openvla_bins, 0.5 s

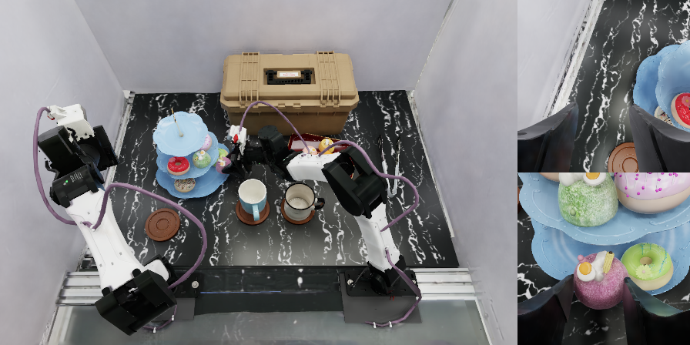R -103 -31 1018, -95 2 31, 15 -86 50, 45. L -409 -52 812, -26 -47 84, 95 -29 13, 49. Camera 947, -3 -51 -86

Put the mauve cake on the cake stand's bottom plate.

120 133 137 128 127 128 107 128 128 128 128 128 128 141
